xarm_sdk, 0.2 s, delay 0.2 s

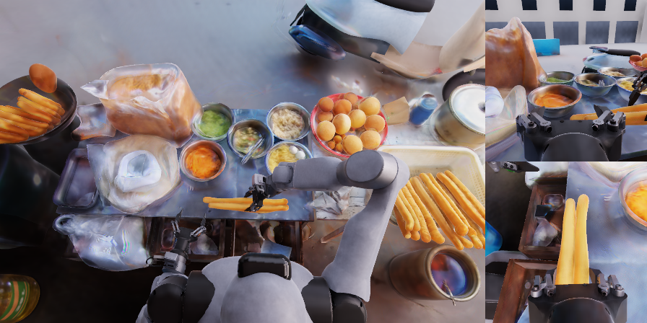R 372 34 98, -8 48 -87, 100 8 -5, 59. L 309 238 178, 96 -16 -24, -17 -99 0, 90. Camera 13 34 1264, 43 1 -90, 3 -100 0
right.set_servo_cartesian([372.3, 33.8, 98.3, -176.7, -29.1, 92.8])
right.set_gripper_position(556)
left.set_servo_cartesian([309.1, 237.9, 178.4, 179.5, -76.0, -9.0])
left.set_gripper_position(850)

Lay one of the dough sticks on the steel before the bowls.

right.set_servo_cartesian([372.4, 34.0, 60.6, -176.2, -29.3, 92.2])
right.set_gripper_position(522)
left.set_servo_cartesian([309.1, 237.7, 178.3, 179.8, -76.0, -9.4])
